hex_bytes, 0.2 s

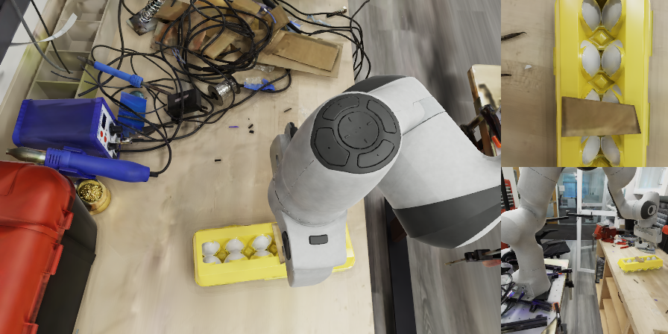R 55 528 176, -11 99 8, 11 9 -99, 78. Camera 711, 1 89 45, 100 -1 0

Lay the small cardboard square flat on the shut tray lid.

8008008007FB7F5800000
